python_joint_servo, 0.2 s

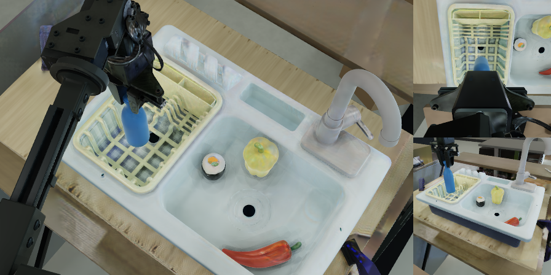R joints 22 9 -13 -1 93 20, 318 123 158, 0 0 -100, 3 -100 0, 14. Camera 113 -144 710, 35 27 -90, 61 -80 0
arm.servo_j([0.388, 0.156, -0.225, -0.021, 1.620, 0.348])
arm.gripper.move(0.014)

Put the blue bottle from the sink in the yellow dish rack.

arm.servo_j([0.392, 0.149, -0.132, -0.021, 1.540, 0.356])
arm.gripper.move(0.000)
